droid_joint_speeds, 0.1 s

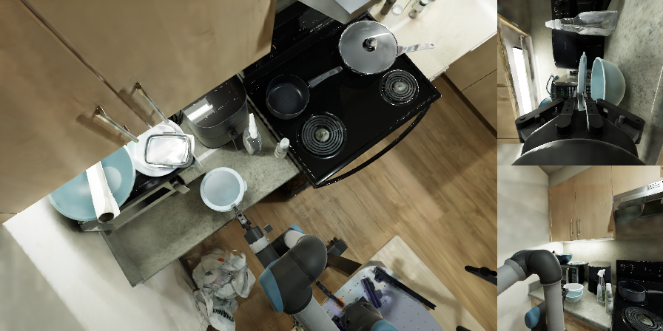R joints -182 -24 109 -265 -95 90, 672 96 133, 99 -11 -1, -1 0 -100, 11. Camera 592 99 1371, 14 -13 -98, -65 -76 0

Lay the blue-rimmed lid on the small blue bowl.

[0.01, 0.00, 0.00, 0.00, -0.01, 0.00, 1.00]
